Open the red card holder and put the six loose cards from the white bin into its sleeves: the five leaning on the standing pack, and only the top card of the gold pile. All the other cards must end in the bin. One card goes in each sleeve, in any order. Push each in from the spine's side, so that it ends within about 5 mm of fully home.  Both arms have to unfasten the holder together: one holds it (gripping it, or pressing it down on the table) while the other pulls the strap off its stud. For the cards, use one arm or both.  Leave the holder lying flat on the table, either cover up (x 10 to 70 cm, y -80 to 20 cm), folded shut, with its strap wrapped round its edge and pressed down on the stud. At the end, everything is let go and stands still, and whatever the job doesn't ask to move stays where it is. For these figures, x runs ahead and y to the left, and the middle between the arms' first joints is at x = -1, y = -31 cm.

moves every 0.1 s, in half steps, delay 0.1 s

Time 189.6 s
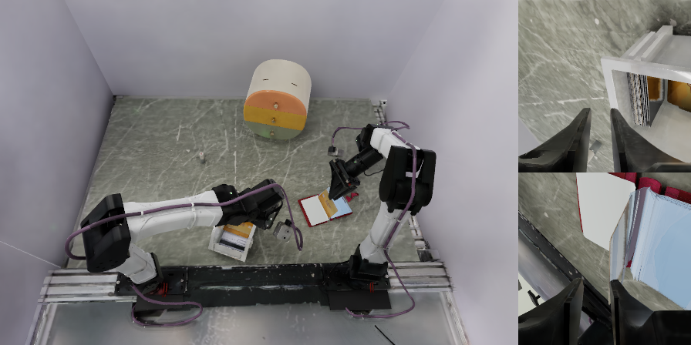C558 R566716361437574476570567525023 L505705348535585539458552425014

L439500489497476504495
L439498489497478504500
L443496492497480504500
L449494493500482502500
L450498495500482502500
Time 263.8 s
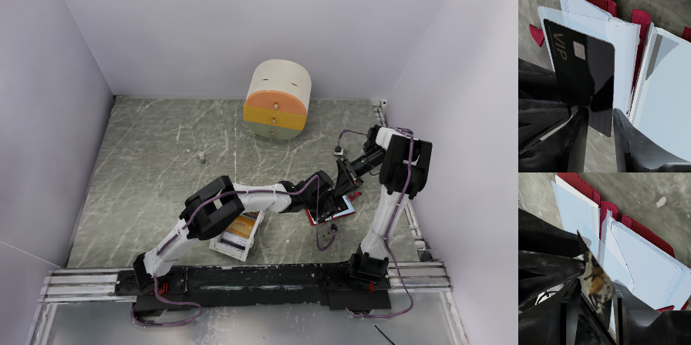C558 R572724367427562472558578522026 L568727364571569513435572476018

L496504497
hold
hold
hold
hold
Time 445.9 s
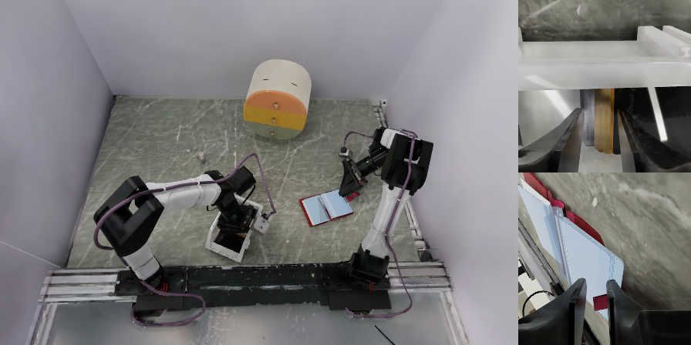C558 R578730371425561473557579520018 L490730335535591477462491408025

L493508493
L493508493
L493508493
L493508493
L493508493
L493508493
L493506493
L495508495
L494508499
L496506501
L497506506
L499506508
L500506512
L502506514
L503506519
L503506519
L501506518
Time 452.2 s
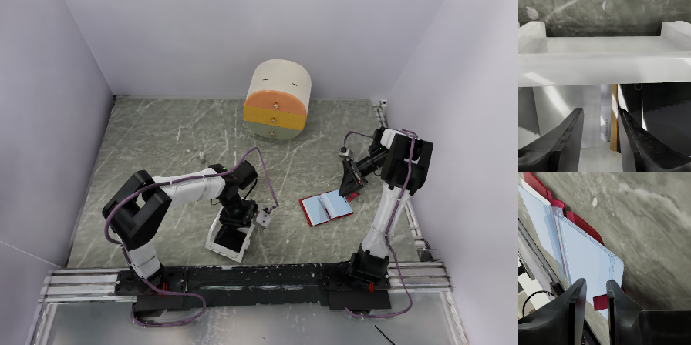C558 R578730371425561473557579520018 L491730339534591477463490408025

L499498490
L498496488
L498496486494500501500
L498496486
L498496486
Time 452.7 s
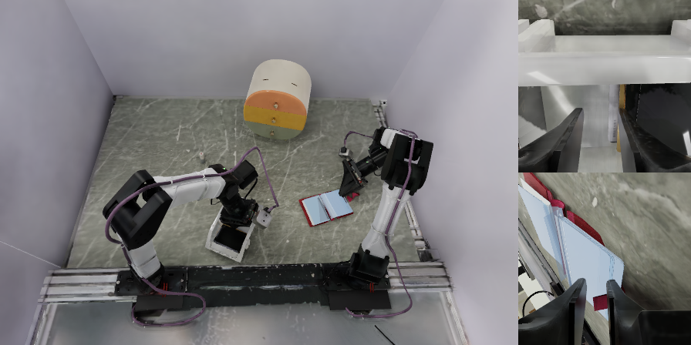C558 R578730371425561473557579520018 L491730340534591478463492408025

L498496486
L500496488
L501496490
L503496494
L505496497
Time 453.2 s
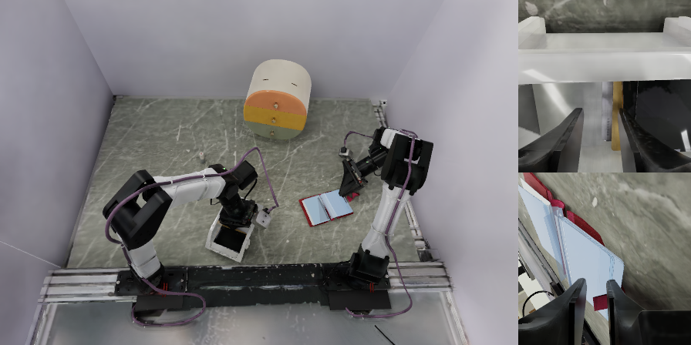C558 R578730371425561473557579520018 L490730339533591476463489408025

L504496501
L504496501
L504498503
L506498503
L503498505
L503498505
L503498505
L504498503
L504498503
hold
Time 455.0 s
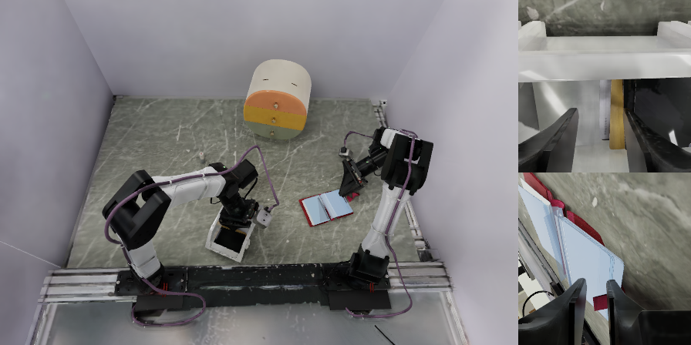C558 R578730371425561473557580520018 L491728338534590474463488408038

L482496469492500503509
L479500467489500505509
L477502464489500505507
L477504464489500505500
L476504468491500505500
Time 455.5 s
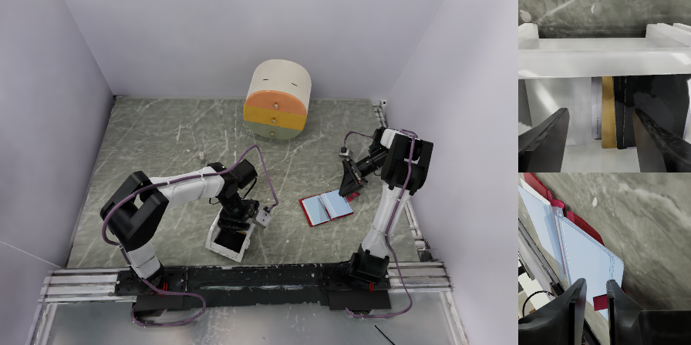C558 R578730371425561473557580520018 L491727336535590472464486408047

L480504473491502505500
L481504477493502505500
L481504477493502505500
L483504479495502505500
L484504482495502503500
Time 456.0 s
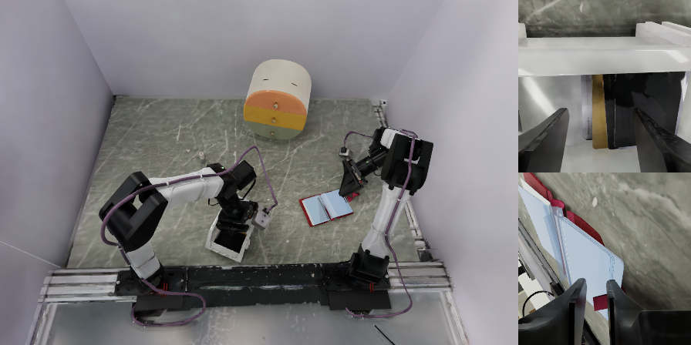C558 R578730371425561473557580520018 L490728335534589471464484408047

L490502486
L495500493
hold
hold
hold
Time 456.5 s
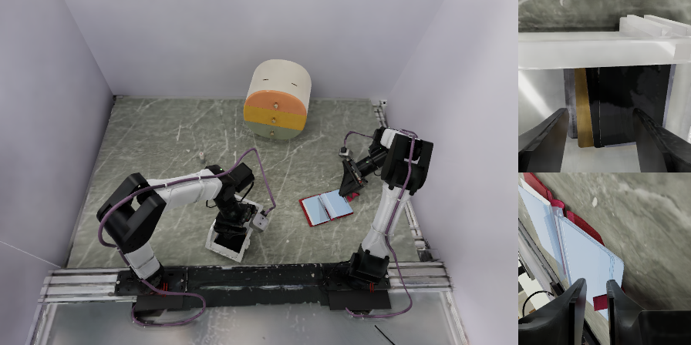C558 R578730371425561473557580520018 L488728333533589469464482409047

L500506500
L500510500
L502514502
L505514505
L507512507
L507512507
L507510507
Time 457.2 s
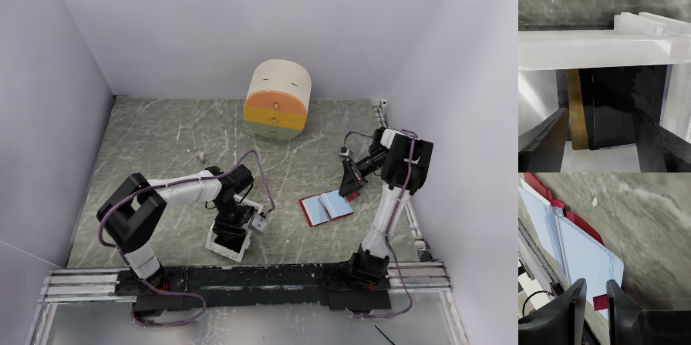C558 R578730371425561473557580520018 L487729332532589468464481409047

L507508507
L507508507500500498495
L507506505500500498495
L505508505500500500493
L504506503
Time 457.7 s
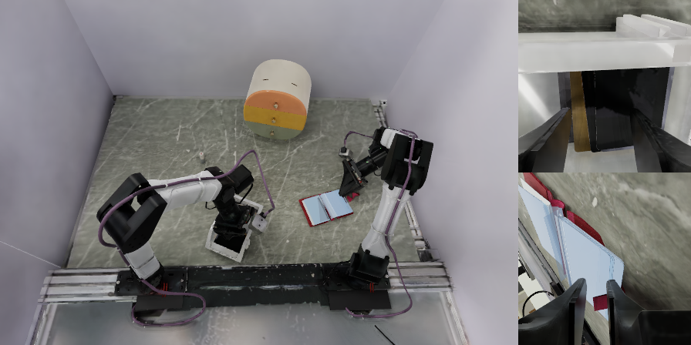C558 R578730371425561473557580520018 L488729332533589469464482409042

L502506502496500501495
L501506504
L501506504495500503495
L501504504495500503500
L501504504495500503494
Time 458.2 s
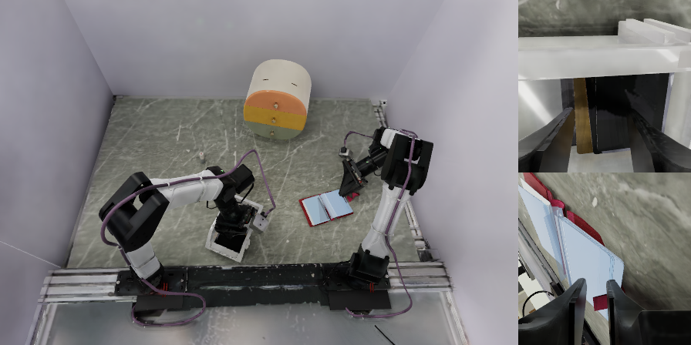C558 R578730371425561473557580520018 L488729332533589467464480409037

L499504506495500503495
L499504506495500503494
L497504506495502503495
L497504506493502505494
L497504506491502505495
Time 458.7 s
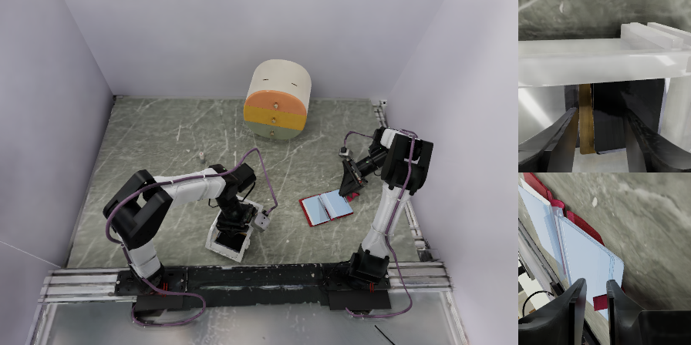C558 R578730371425561473557580520018 L489729333532588465464478409031

L497504506491502505494
L497504506491502505495
L497504506491502505494
L495504505489502505500
L495504505489500505494
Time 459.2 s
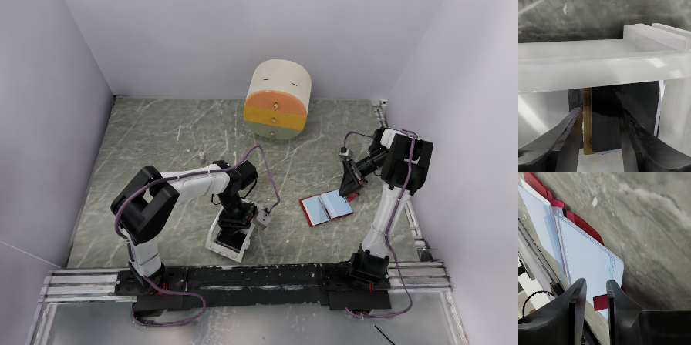C558 R578730371425561473557580520018 L489729333530587461464472411026

L495504505489502505500
L495504505493502505500
L493504503495502503500
L493504503
L493504503
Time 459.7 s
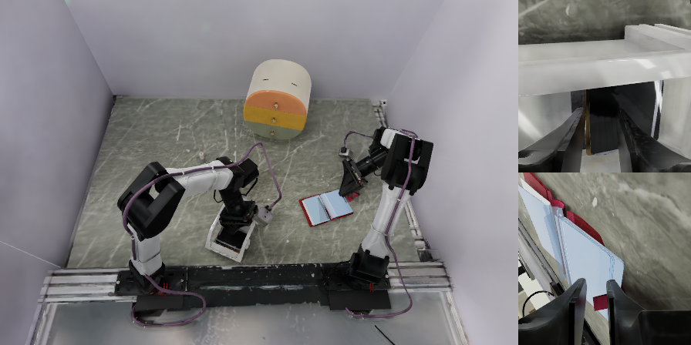C558 R578730371425561473557580520018 L490729334529586457465468412022

L493504503
L493504503
L493504503
L493504503
L493504503
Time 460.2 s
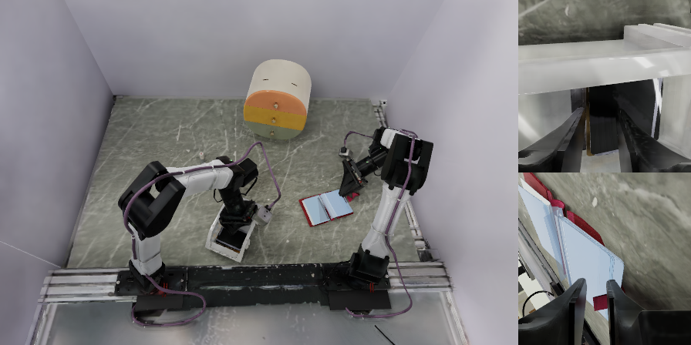C558 R578730371425561473557580520018 L490729334530585456464467413022

L493504503
L493504503
L493504503
L493504503
L495504503
L495504505
L495504505
L495504505
L495502507
L497502508
L497502508
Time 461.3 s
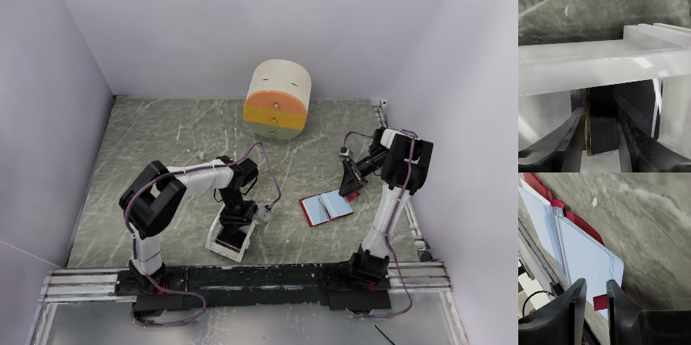C558 R578730371425561473557580520018 L490729334529585455464466413022

L497502510506500503500
L497502510506500501495
L496502512506500501495
L498502512506500501495
L499502510506500501506
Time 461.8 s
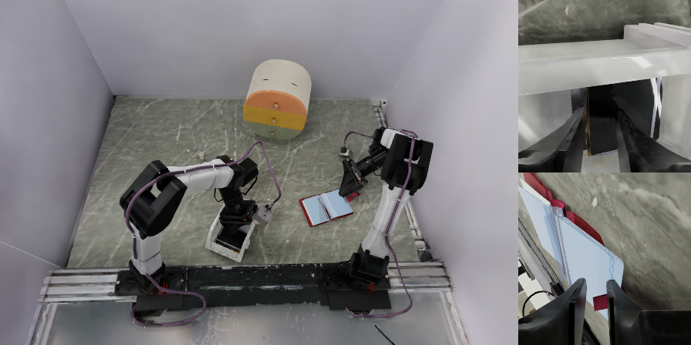C558 R578730371425561473557580520018 L490729334529584455464466413020

L499502510506500501500
L499502510506500501500
L499502510506500501500
L499502510506500501500
L499502510506500501500
L499502510506500501500
L499502508506500501500
L499502508506500501500
L499502508506500501500
L499502508506500501500
L499502508506500501500
L499502508
L499502508
L499502508506500501505
L499500508
L499500508
L499500506
L499500508504500501490
L501498508
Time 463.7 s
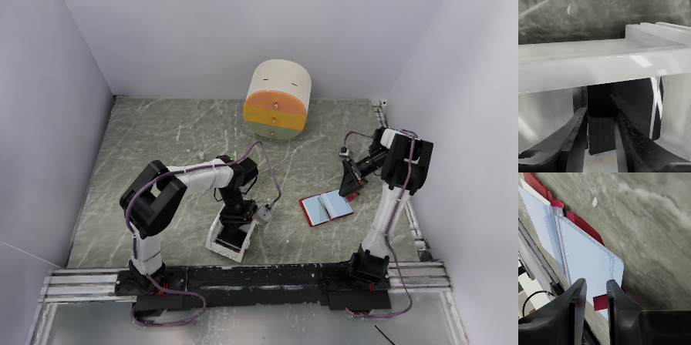C558 R578730371425561473557580520018 L490729334529585455464466413019

L501496508
L499496508504500503494
L499496506504500503495
L501494506504500503495
L501492506502500502495
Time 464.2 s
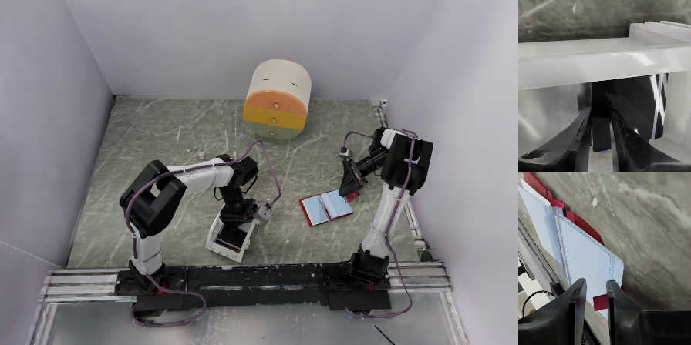C558 R578730371425561473557580520018 L490729335529585456465467412012

L501490504502500502504
L502490502
L502488498
L503486496498500500506
L505484493
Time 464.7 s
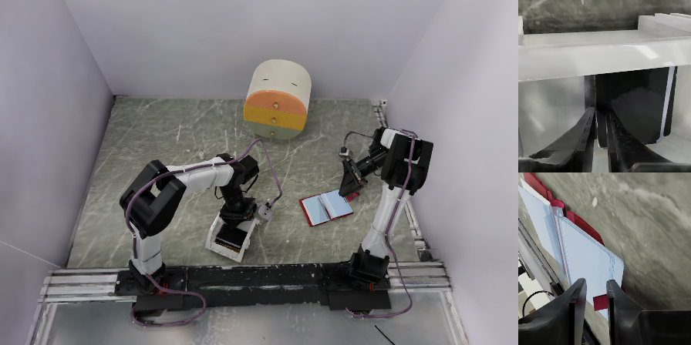C558 R578730371425561473557580520018 L489729337527587459465469412006

L509478491495500495500
L511476492495498495500
L511476492495498493500
L512476490493498493500
L514476488493498493500
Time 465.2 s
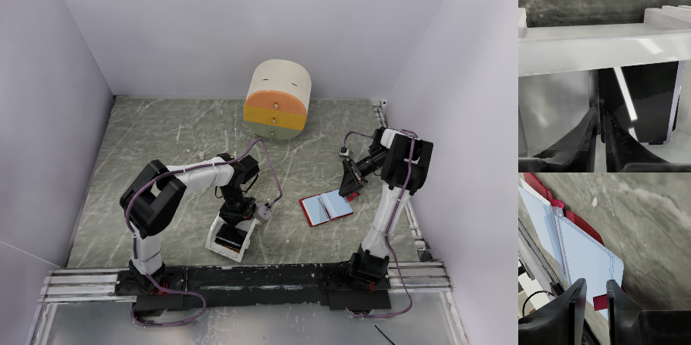C558 R578730371425561473557580520018 L489729338526588460464471411004

L514476488493498493500
L514476488493498493500
L512478488493498493500
L510482485493498495500
L508484485493498495500
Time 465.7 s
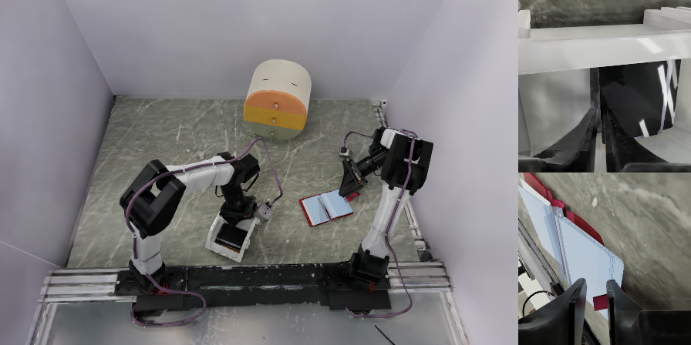C558 R578730371425561473557580520018 L489728338526588460464470412004

L508488489495498495500
L507490493
L507492497
L504494501
L502494502
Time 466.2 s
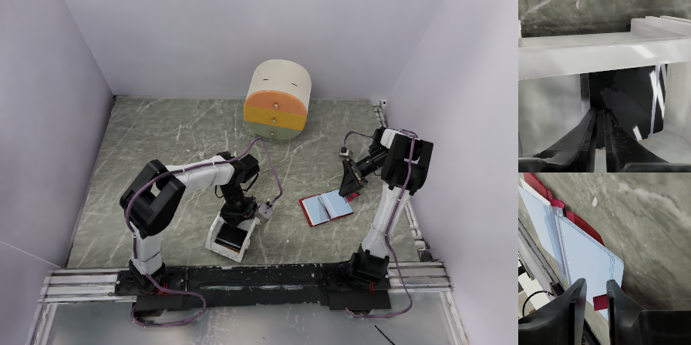C558 R578730371425561473557580520018 L490727336528586457464468412004

L502496502
hold
hold
hold
hold
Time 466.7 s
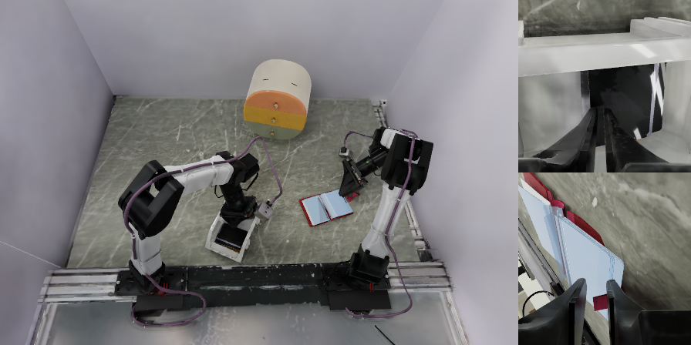C558 R578730371425561473557580520018 L490726336529586457464468412004

L498502500504500501514
L498502498508500499508
L497502495510500499515
L493506491512502500507
L488516488512502502517
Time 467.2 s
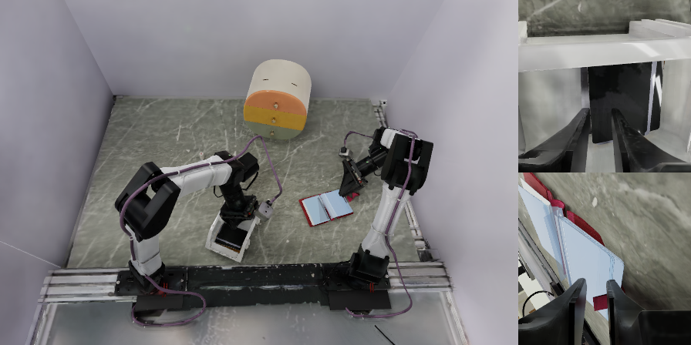C558 R578730371425561473557580520018 L491724336531586460464471411018

L485520490512502504511
L485522492513500506518
L486520496516500504511
L488524498511500506507
L490528503509500505500
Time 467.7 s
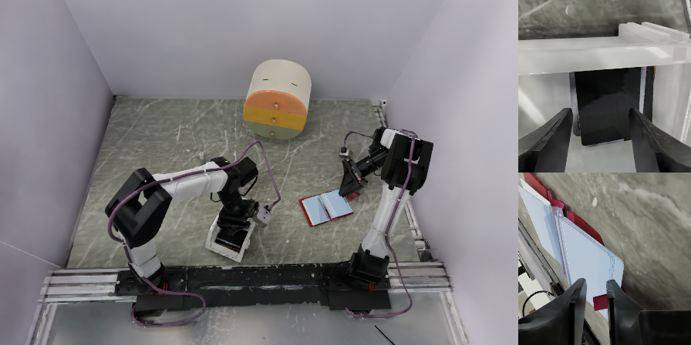C558 R578730371425561473557580520018 L490724333531588464463476410042

L491534505505500505500
L488538502505500507500
L488540500503500507500
L488540500503500508500
L488536500503500508500
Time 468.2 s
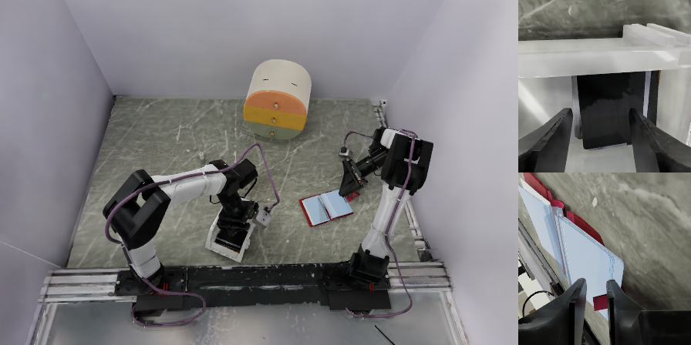C558 R578730371425561473557580520018 L490726334533588466464479409042

L488534500501502508500
L486534498501502508500
L486534498499502510500
L486534500497502510500
L486532500496502512500
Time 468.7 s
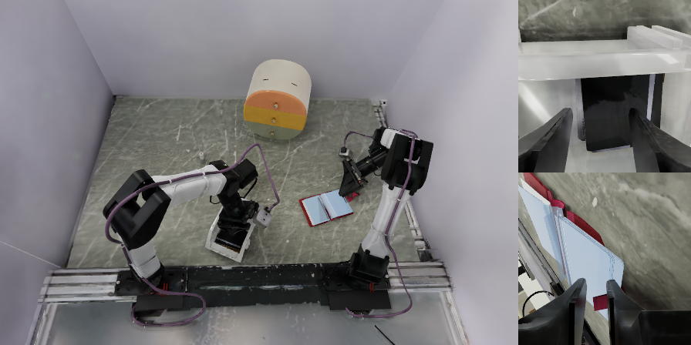C558 R578730371425561473557580520018 L491727334533588467464479409042

L488530500495502509494
L490522503497502508494
L492518503497502508493
L493516503497502508500
L493514503497502506500
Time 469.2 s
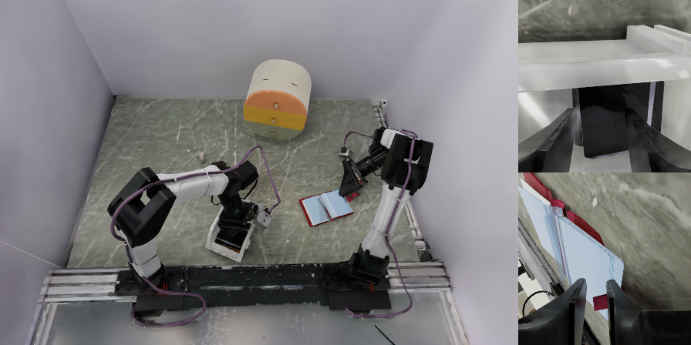C558 R578730371425561473557580520018 L490729334530588464464476410034

L495510505
L495506505
L495506505
L495506503
L495506503
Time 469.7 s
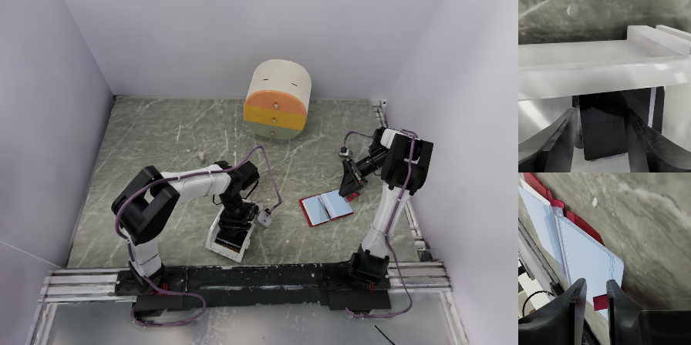C558 R578730371425561473557580520018 L490729334529588463464474410034

L495506503
L495506503
L495506503
L495506503
L495504503
L495504503
L496504501
L498504502
L498504502
L498504502
L498504502
L498504502
L498504502
L498504502
L498504502
L498504502
L498504502
L498504502
L498504502502500502493
L498504502502500502493
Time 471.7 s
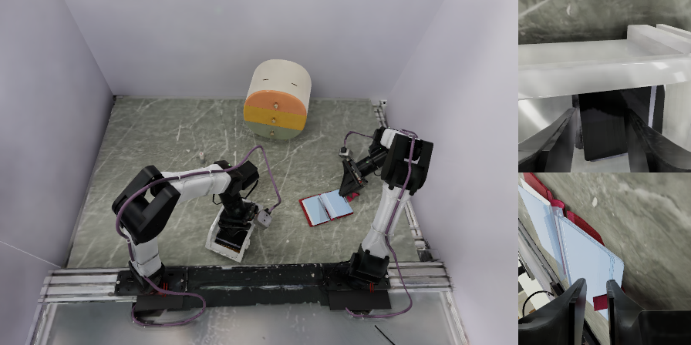C558 R578730371425561473557580520018 L490730334529588462464474411033

L499502504502500502490
L499502506502500500492
L499500506502500502489
L499498504502500502491
L499500504502502502492
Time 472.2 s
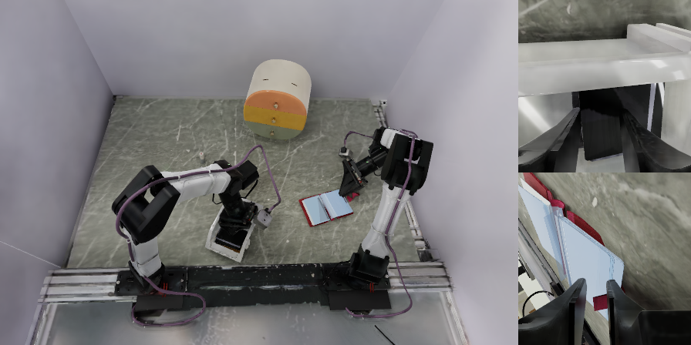C558 R578730371425561473557580520018 L490729334529588462464474410026

L500502502502502502494
L500502502502502502494
L500502502502502502495
L500500502502502502487
hold
L499498504502502502487
L498500502502502502490
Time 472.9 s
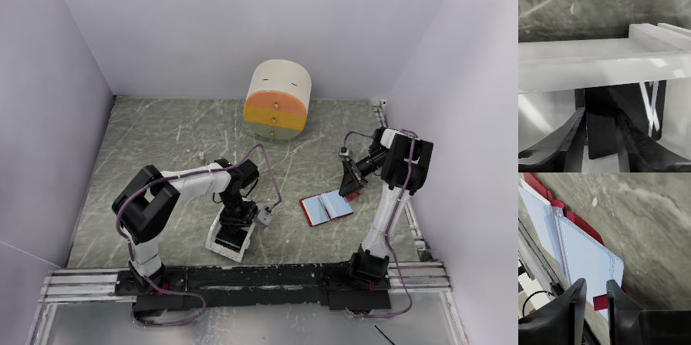C558 R578730371425561473557580520018 L490729334529588463464474410020

L500500502502502502490
L500500502502502502491
hold
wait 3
L498500502502502502514
L498500502502502502505
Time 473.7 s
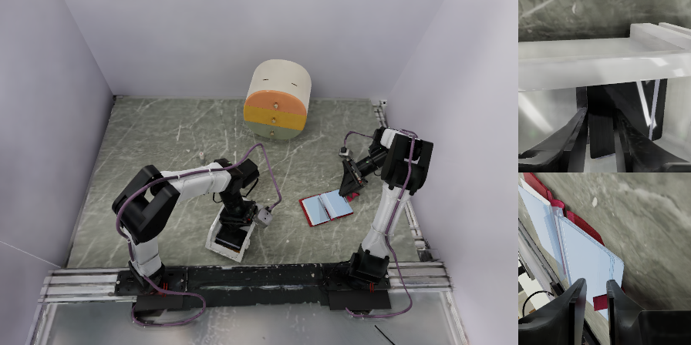C558 R578730371425561473557580520018 L489729335528589464464475410019

hold
L503494492498500500495
L505494495
L505494495
L505496497
L503496496500500498507
L501496496500498498507
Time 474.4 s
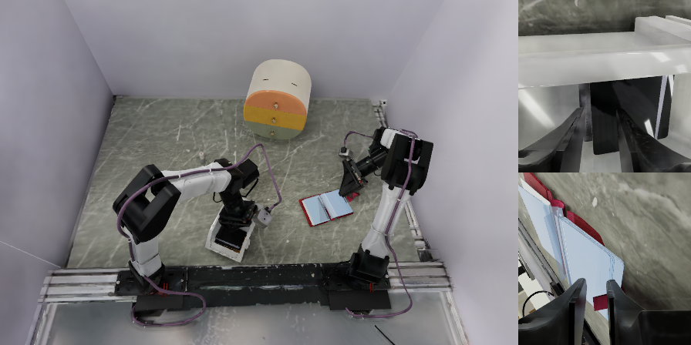C558 R578730371425561473557580520018 L489729336528589464464475410024

L501496494500498498513
L499494490500498498509
L498494488500498498514
L498494486501498496509
L498492484501498496514
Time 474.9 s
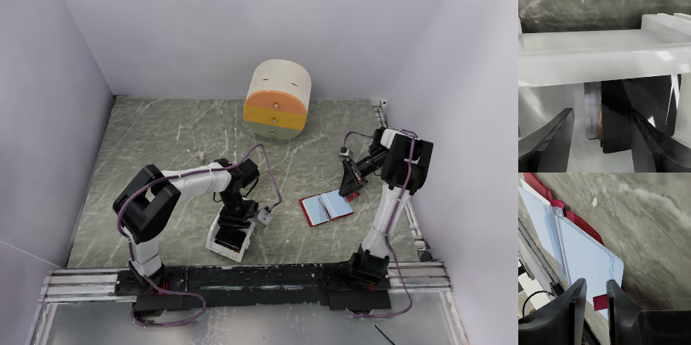C558 R578730371425561473557580520018 L489730336527590466464477410045

L499492482501498496509
L499492482499498496506
L502490484
L502490486499498496500
L502490486
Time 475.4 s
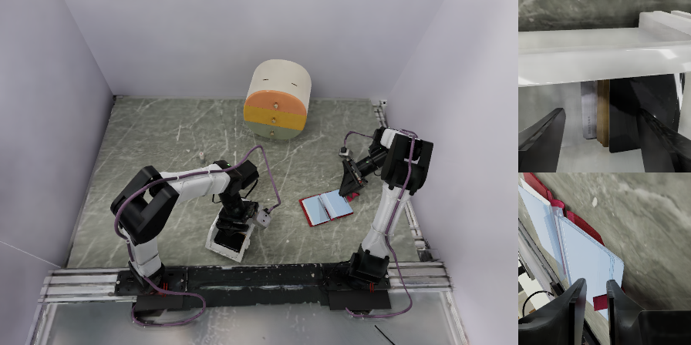C558 R578730371425561473557580520018 L488730336527590467463478410053

L502490486
L504490488
L505490493499498496500
L507492497499498494500
L508492499499498494500
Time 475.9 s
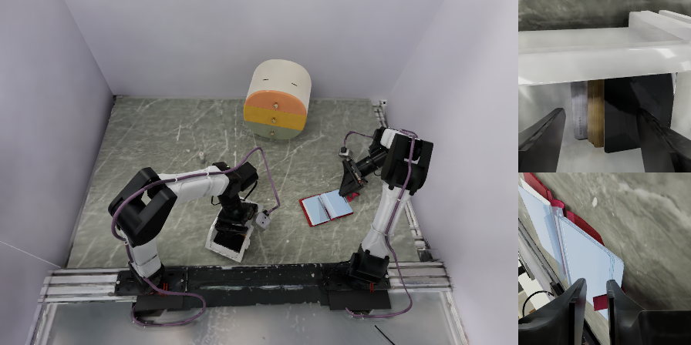C558 R578730371425561473557580520018 L488730334527590467464477410053

L508494499
L508496499
L506496499
L506498501
L504498501
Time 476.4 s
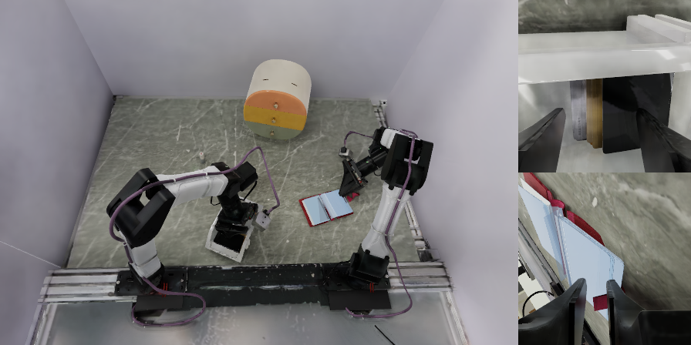C558 R578730371425561473557580520018 L488729334529590466464478410053

hold
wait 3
L500504500
L498506500
L498510498
L495514495502500498500
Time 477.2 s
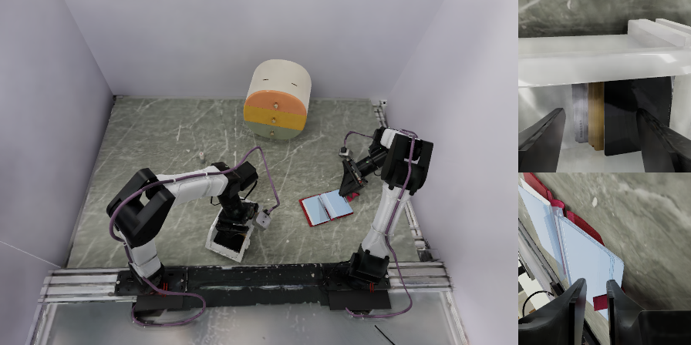C558 R578730371425561473557580520018 L489729334530589467463478409053

L495514495
L495510495
L496508497498500502500
L496510499
L496510499493500503495
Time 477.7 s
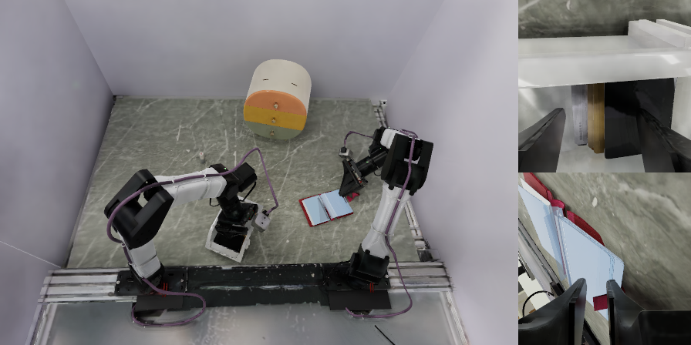C558 R578730371425561473557580520018 L489730334531589468463480409053

L498510500493500505495
L498510502491500505492
L497510504491500507500
L499510506491500507495
L497510508491500507500
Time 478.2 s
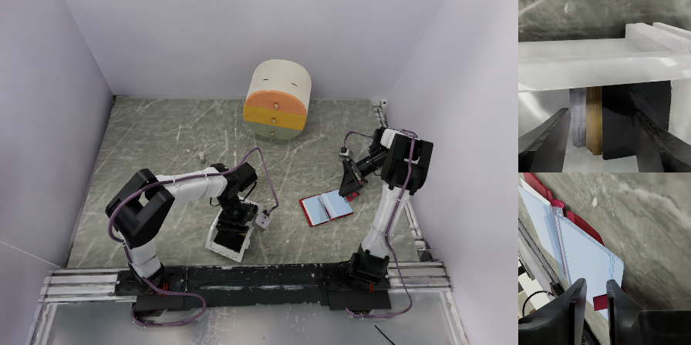C558 R578730371425561473557580520018 L490729333531589466463478410044

L497510508491500507495
L495510507489500506500
L495510505489502506495
L495510505489502506500
L493512503491502507500
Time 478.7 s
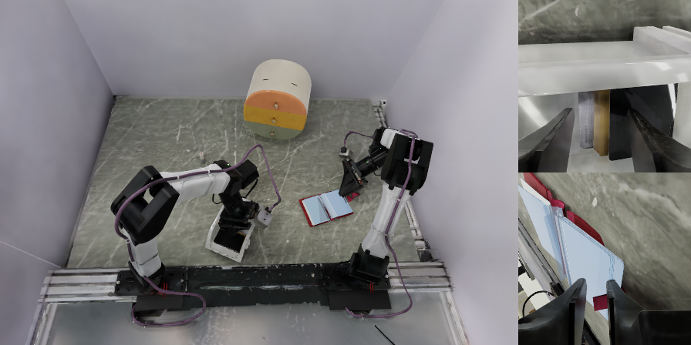C558 R578730371425561473557580520018 L490729335531588463464475410038

L493512503493502507500
L492510503495502505500
L492510503495502505500
L492510503495502505500
L493510503
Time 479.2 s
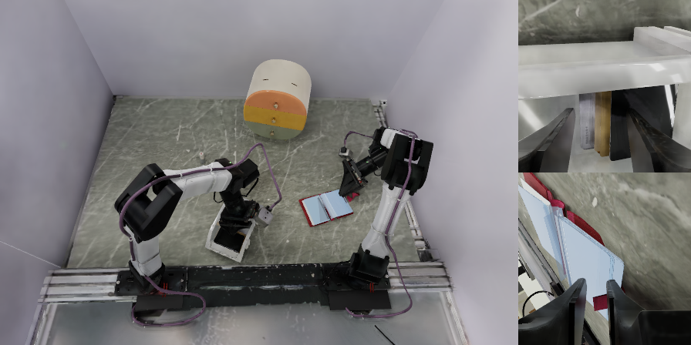C558 R578730371425561473557580520018 L490730335530587461465472411038

L494508501
L494508501
L493508503
L493508503
L493506503
L494506501
L494506501
L494506501
L492506501
L494506499
L494506499
L494506499
L492500499
L492494499
L492488499
L496484501
L494484497508502499500
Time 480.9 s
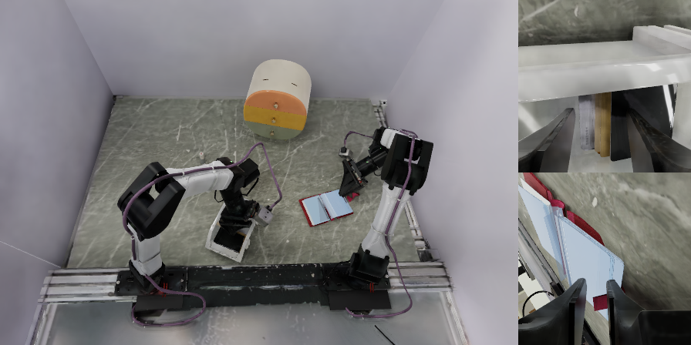C558 R578730371425561473557580520018 L490730335529587459464470411038

L495484493513500496500
L495486491517500494506
L496486487522500491506
L500488488522498491508
L502488484520498489500
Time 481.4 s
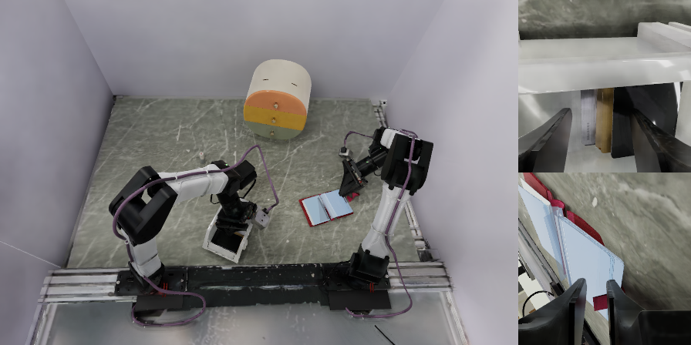C558 R578730371425561473557580520018 L488730335530590468462480410044

L502492484511496494500
L504498484505496495500
L504502484
L503506482496496499500
L503504480496496499500
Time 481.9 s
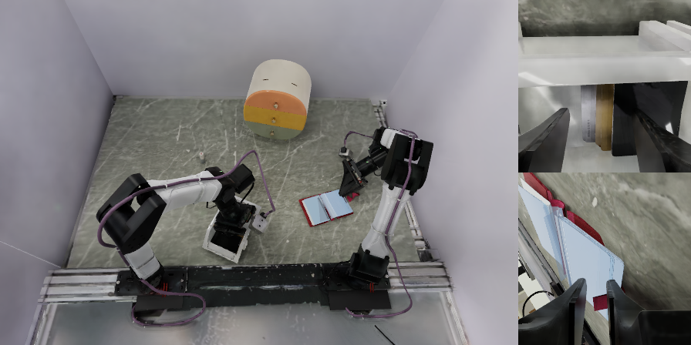C558 R578730371425561473557580520018 L488729335532591474462487408046

L503506480494496499500
L503504480494496499496
L503504482492496501500
L503504482492496501493
L504504484490498501495
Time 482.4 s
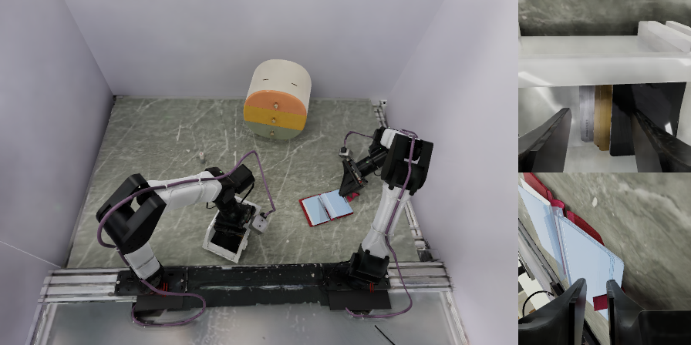C558 R578730371425561473557580520018 L488729334532591474463486408042

L504504486490498501492
L506504489490498501495
L507504491490498501494
L509504493490498501500
L511504494490498501495
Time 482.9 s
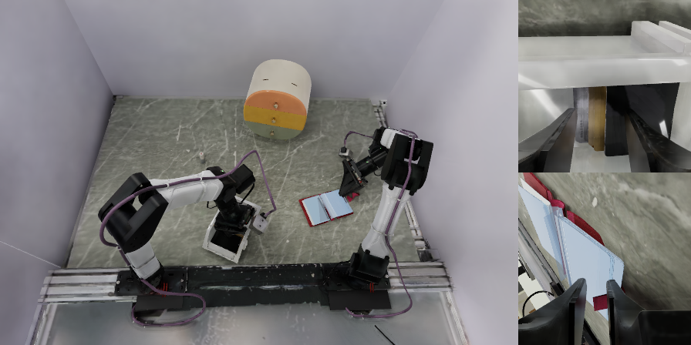C558 R578730371425561473557580520018 L487729333530591470463482409034

L510504497490498499500
L512504498490498499495
L512504500490498497500
L514502502490498497494
L516502504493500495500
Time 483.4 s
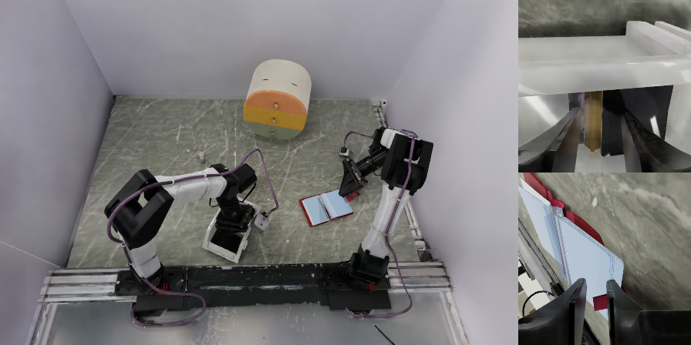C558 R578730371425561473557580520018 L487730333527590466464477410029

L516502504495500495500
L515502506497500493500
L515502506499500494500
L515502506499500492500
L515502506501500492500
